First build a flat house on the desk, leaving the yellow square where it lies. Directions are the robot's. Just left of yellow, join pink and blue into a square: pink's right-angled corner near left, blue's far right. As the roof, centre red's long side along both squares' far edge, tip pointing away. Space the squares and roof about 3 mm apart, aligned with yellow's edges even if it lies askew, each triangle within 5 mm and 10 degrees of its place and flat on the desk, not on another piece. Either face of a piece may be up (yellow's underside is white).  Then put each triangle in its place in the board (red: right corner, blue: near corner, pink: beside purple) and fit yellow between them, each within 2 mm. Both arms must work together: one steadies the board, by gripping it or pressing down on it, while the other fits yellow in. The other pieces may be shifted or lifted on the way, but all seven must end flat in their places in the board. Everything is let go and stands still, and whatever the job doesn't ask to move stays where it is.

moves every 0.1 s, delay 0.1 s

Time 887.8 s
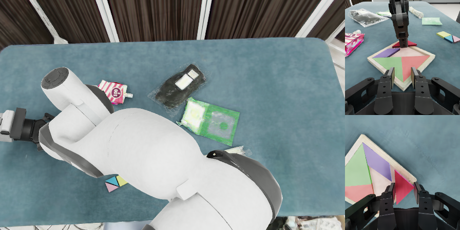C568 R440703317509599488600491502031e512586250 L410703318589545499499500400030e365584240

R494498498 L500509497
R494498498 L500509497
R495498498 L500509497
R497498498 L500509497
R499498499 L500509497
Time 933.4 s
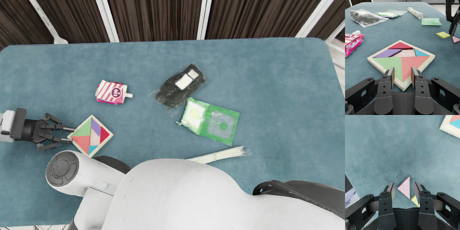C568 R446701274499600500532501595035e524561236 L411703318589545499499500400030e365584240

R510503495500496499500 L498509498
R510503495500496499500 L498509498
R508503495 L498509498
R506501496 L498509498
R503499497 L498509498
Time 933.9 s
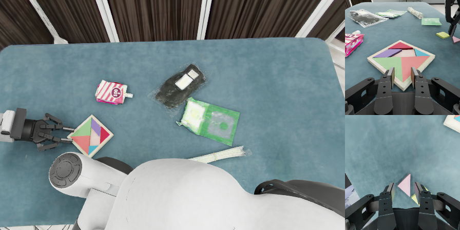C568 R448702273500600499529501596035e525561236 L411703318589545499499500400030e365584240

R501497499 L498509498
R500497500 L498509498
R500496500 L498509498
R500497500 L498509498
R500498500 L498509498
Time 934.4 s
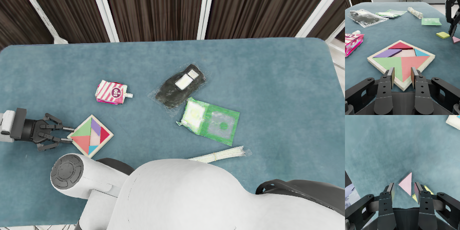C568 R448702272500600499528501596035e525561236 L411703318589545499499500400030e365584240

L498509498
L498509498
L498509498
L498509498
R500501500 L498509498
R499502501 L498509498
R499505501 L498509498
R499507501 L498509498
R499509501 L498509498
R498511501 L498509498
R498511501 L498509498
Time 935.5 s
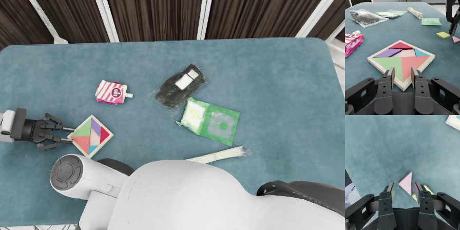C568 R448702272500600500527500596035e525560236 L411703318589545499499500400030e365584240

R497510501 L498509498
R497509501 L498509498
R496508501 L498509498
R496508502 L498509498
R495507502 L498509498
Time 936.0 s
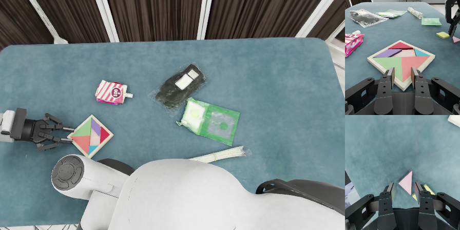C568 R449703272500600499527500596035e525561237 L411703318589545499499500400030e365584240

R495505502 L498509498
R494503502 L498509498
R495501502 L498509498
R497499502 L498509498
R499499502 L498509498
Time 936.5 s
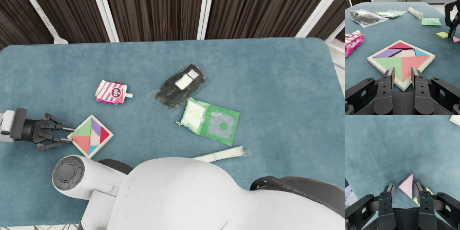C568 R448705272500600499528501596035e524562238 L411703318589545499499500400030e365584240

L498509498
L498509498
L498509498
L498509498
L498509498
L498509498
L498509498
L498509498
L498509498
R501499499500500499464 L498509498
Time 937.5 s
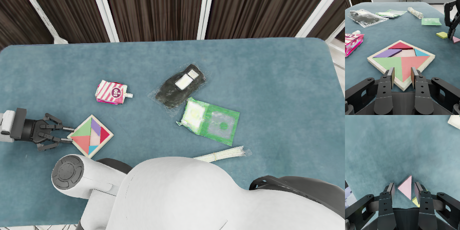C568 R447705273500600500528500596035e524562238 L411703318589545499499500400030e365584240

R501499499500500499464 L498509498
R501499499500500499467 L498509498
R501499499500500499476 L498509498
R501500499500500499478 L498509498
R501500499500500499478 L498509498
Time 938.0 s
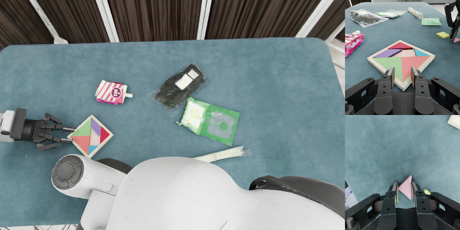C568 R447705273500600500528500596022e524562238 L411703318589545499499500400030e365584240

R501500499500501499478 L498509498
L498509498
L498509498
L498509498
L498509498
L498509498
L498509498
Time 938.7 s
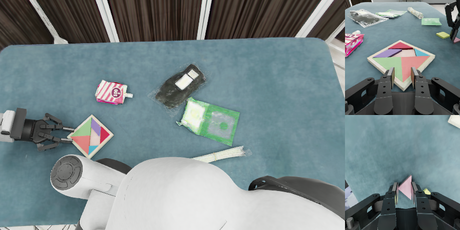C568 R447705273501600500529500596022e523562237 L411703318589545499499500400030e365584240

L498509498
L498509498
R501492500 L498509498
R501485500 L498509498
R499479504 L498509498
R495475509500502501490 L498509498
R489472520500506501490 L498509498
R485472531500509501490 L498509498
R486478528499509501490 L498509498
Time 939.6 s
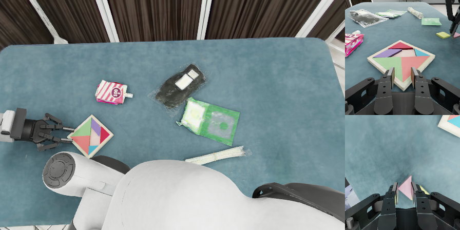C568 R447699276503600502531498595022e524560236 L411703318589545499499500400030e365584240

R483483532499510501490 L498509498
R480488535498511501490 L498509498
R479492535498512501490 L498509498
R475498540497513501490 L498509498
R472503542497513501490 L498509498
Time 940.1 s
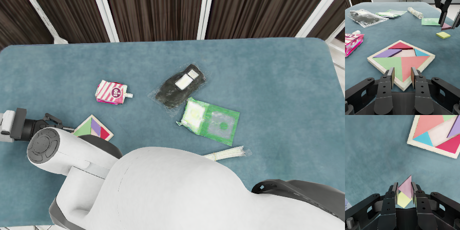C568 R443692288505600504542495591022e523562237 L411703318589545499499500400030e365584240

R472505540497512501490 L498509498
R470509542498513501490 L498509498
R470512543498513501490 L498509498
R471513541498513501490 L498509498
R472514537497511502490 L498509498
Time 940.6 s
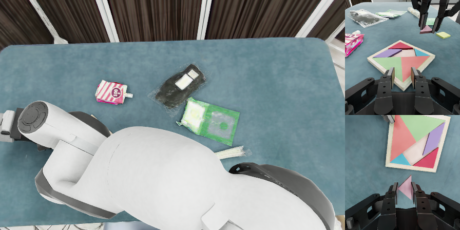C568 R438693302508600504555493583022e518570242 L411703318589545499499500400030e365584240

R475515533497510502490 L498509498
R477514528497509502490 L498509498
R480512524497507502490 L498509498
R481509520498506503490 L498509498
R484506515498505503490 L498509498
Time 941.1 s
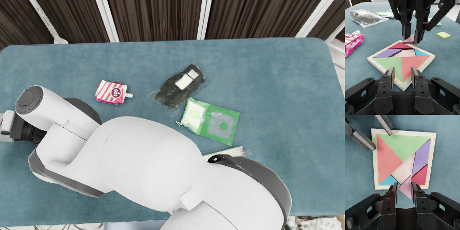C568 R433697312510600502563492577022e513580247 L411703318589545499499500400030e365584240

R487506512498504503490 L498509498
R489506510498503503490 L498509498
R489507510498503503490 L498509498
R489508509498503503490 L498509498
R489508510498503503490 L498509498
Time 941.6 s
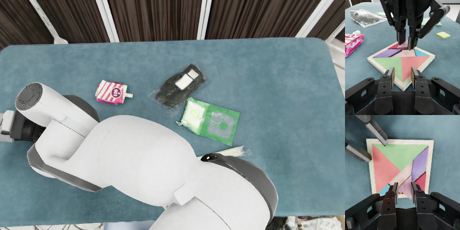C568 R431700315510599502565492576022e511585248 L411703318589545499499500400030e365584240

R490506508498503503490 L498509498
R491504507498502503490 L498509498
R492501505498502503490 L498509498
R493500505498501503490 L498509498
R493499504498501503490 L498509498
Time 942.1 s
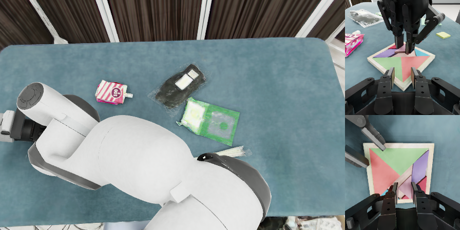C568 R430702316510599502566492575022e510587249 L411703318589545499499500400030e365584240

R493499504498501503490 L498509498
R494500504498501503490 L498509498
R496500503 L498509498
R498501502 L498509498
L498509498
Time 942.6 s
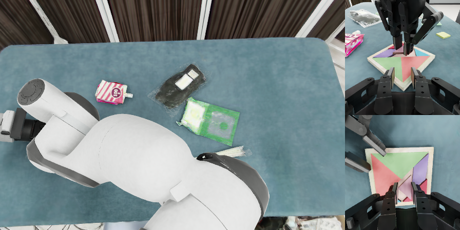C568 R429701317507600501568494573022e510588249 L411703318589545499499500400030e365584240

L498509498
L498509498
L498509498
L498509498
L498509498
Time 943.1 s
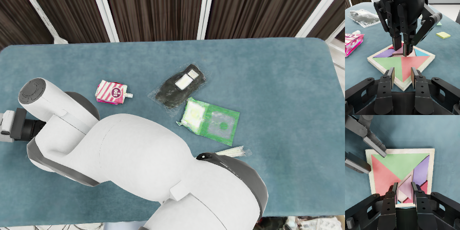C568 R428702318507600500567495574022e509589250 L411703318589545499499500400030e365584240

R501500499 L498509498
R501501499 L498509498
R501503499 L498509498
R501504499 L498509498
R501505499 L498509498
R501504499 L498509498
R501503500 L498509498
R500502500 L498509498
L498509498
L498509498
L498509498
L498509498
L498509498
L498509498
L498509498
L498509498
L498509498
L498509498
L498509498
R498500501 L498509498
R498501501 L498509498
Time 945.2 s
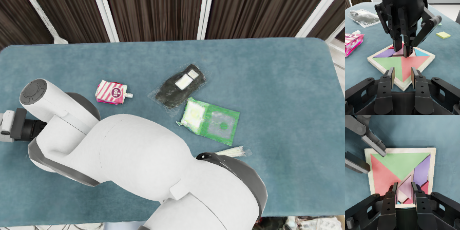C568 R429703317507600500567495574022e509590250 L411703318589545499499500400030e365584240

R497501500 L498509498
R497501500 L498509498
R497500501 L498509498
R498500501500501501490 L498509498
R499501501500501503490 L498509498
R499501501500501505490 L498509498
R501502500499501507490 L498509498
R503502499499501505490 L498509498
R502501498499500504490 L498509498
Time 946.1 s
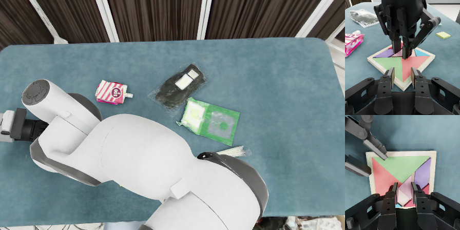C568 R428703318504600501568497574022e510589250 L411703318589545499499500400030e365584240

R502500499499500503490 L498509498
R502500500 L498509498
R502500500 L498509498
R502500500 L498509498
R502500500 L498509498
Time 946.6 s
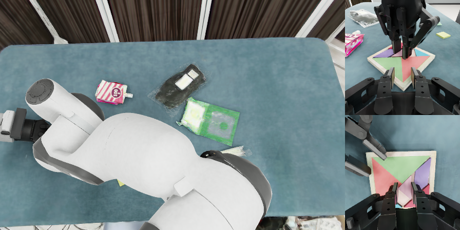C568 R428703318502600500568499573022e511589251 L411703318589545499499500400030e365584240

R502500500 L498509498
R502500500 L498509498
R502500500 L498509498
L498509498
L498509498
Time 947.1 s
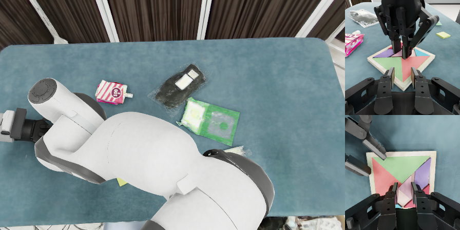C568 R428703318500600500568500573022e512589251 L411703318589545499499500400030e365584240

L498509498
L498509498
L498509498
L498509498
L498509498
L498509498
L498509498
R501500501 L498509498
R501500504 L498509498
R501499506 L498509498
R501499509 L498509498
R500499509 L498509498
R500499508 L498509498
R499499508 L498509498
R499499507 L498509498
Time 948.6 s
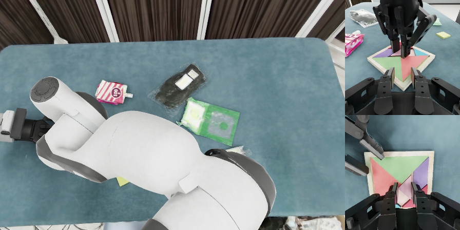C568 R428703319500600500568500574022e512589251 L411703318589545499499500400030e365584240

R499499507 L498509498
R499499507 L498509498
R499499507 L498509498
R499500505 L498509498
R499501502 L498509498
L498509498
L498509498
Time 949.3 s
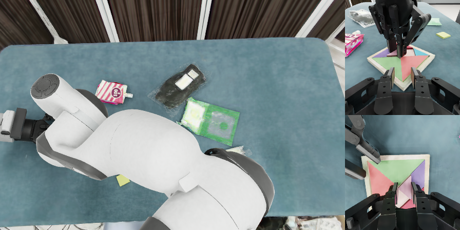C568 R428703321500600500568500573022e512590252 L411703318589545499499500400030e365584240

L498509498
L498509498
L498509498
L498509498
L498509498
R499500499 L498509498
R499499500 L498509498
L498509498
L498509498
L498509498
L498509498
L498509498
L498509498
L498509498
L498509498
L498509498
L498509498
L498509498
L498509498
L498509498
R500500500500501500514 L498509498
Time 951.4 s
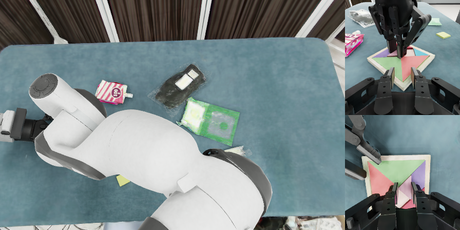C568 R428703321500600500568500574022e511590252 L411703318589545499499500400030e365584240

R500500500500501500514 L498509498
R500500500500501500514 L498509498
R499500500500501500507 L498509498
L498509498
L498509498
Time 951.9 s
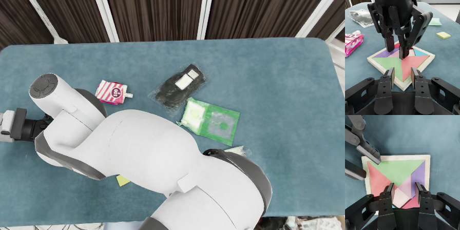C568 R428703321500600500568500573036e511590252 L411703318589545499499500400030e365584240

L498509498
L498509498
L498509498
L498509498
L498509498
L498509498
L498509498
R500496500 L498509498
R500491500 L498509498
R504485495 L498509498
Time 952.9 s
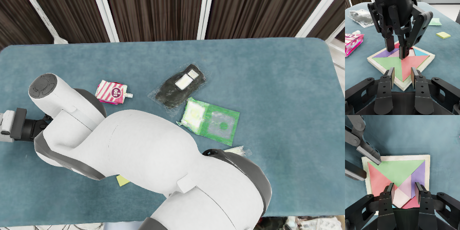C568 R428703321501600500568500573036e511590251 L411703318589545499499500400030e365584240

R508481489500502500500 L498509498
R517477477500504500500 L498509498
R526475465499507500500 L498509498
R526478465499506500500 L498509498
R531480461499507501500 L498509498
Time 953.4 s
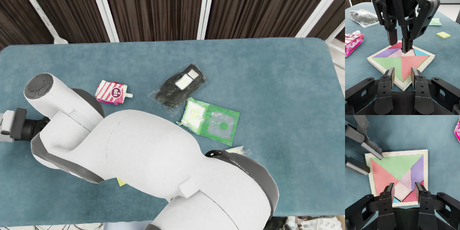C568 R430698318502600500572498570036e513585250 L411703318589545499499500400030e365584240

R535483458500508502500 L498509498
R536486455500508503500 L498509498
R539489451500509503509 L498509498
R541491449500509503509 L498509498
R540493450500509503506 L498509498
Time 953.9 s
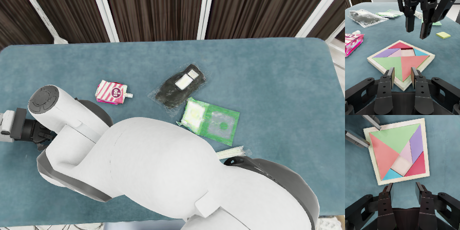C568 R438694307503600500578498562041e518573244 L411703318589545499499500400030e365584240

R541497449500509503500 L498509498
R541500449500509503500 L498509498
R540502450500509502500 L498509498
R537505454500508502500 L498509498
R533506460500507502500 L498509498
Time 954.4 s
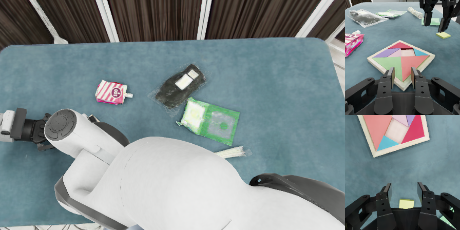C568 R448696293503600500585498553044e522563238 L411703318589545499499500400030e365584240

R528506467501506503500 L498509498
R525505472501505503500 L498509498
R522504477501504503500 L498509498
R519502483501503502500 L498509498
R516502486501502502500 L498509498
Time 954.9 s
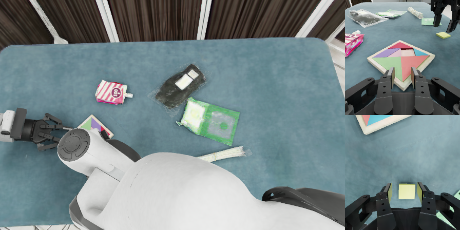C568 R454699284502600499588498548044e524559234 L411703318589545499499500400030e365584240

R513504489501502502500 L498509498
R512506489501501503500 L498509498
R512507489 L498509498
R511509489 L498509498
R510508489 L498509498
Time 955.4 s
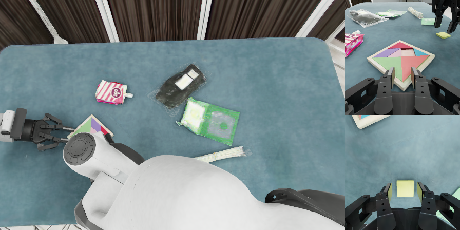C568 R456700283502600499589499546044e525559234 L411703318589545499499500400030e365584240

R509506490 L498509498
R507505491 L498509498
R507504492 L498509498
R506503493 L498509498
R506503493 L498509498
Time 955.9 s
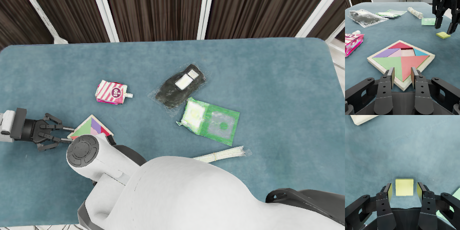C568 R457702282501600499589499546044e525559234 L411703318589545499499500400030e365584240

R506502494 L498509498
R506500496 L498509498
R504498498 L498509498
R503496501 L498509498
R502496502 L498509498
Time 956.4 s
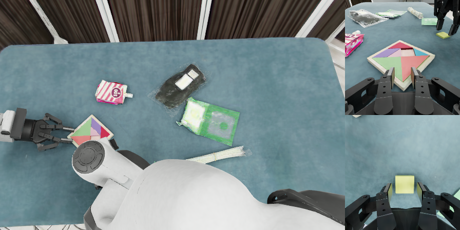C568 R458703280500600499589500546044e525559234 L411703318589545499499500400030e365584240

R501497501 L498509498
L498509498
L498509498
R499501499 L498509498
R498501499 L498509498
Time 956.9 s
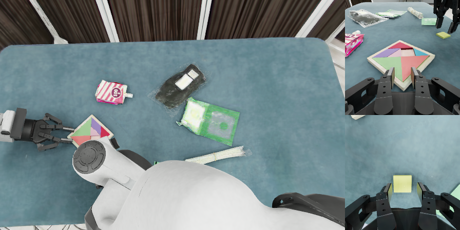C568 R458702280500600500589500546044e525558233 L411703318589545499499500400030e365584240

R498501499 L498509498
R498501499 L498509498
L498509498
L498509498
L498509498
L498509498
R499503501 L498509498
R498504501 L498509498
R498507501 L498509498
R498509501 L498509498
R497510501 L498509498
